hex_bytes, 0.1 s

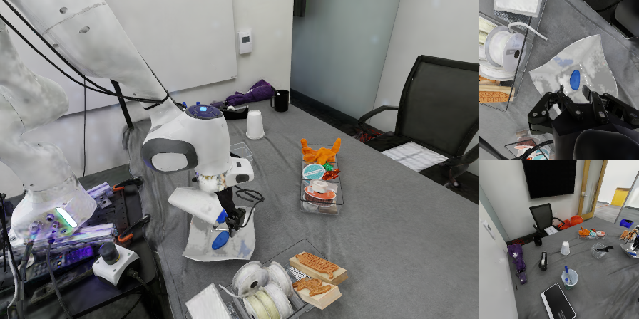R -79 541 460, 2 100 -1, -82 2 57, 49. Camera 608, -4 57 82, 100 7 0

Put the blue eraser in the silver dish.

8028007628008008006AD
